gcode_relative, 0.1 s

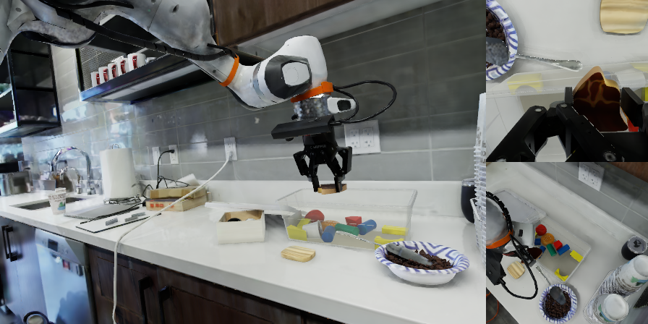R 656 -271 156, 14 -4 -99, 10 99 -3, 54. Camera 0 -520 279, 80 60 -6, 59 -80 -10

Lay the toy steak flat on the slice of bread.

G91 G1 X-5.8 Y5.6 Z-0.8 A0.0 B0.0 C0.0 S14.6
